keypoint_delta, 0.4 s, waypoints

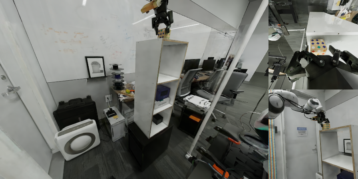R 187 -113 673, 29 94 20, -53 -1 85, 88. Camera 216, 1 40 91, 100 -3 0

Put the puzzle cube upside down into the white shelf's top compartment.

R500505498513491506521494501
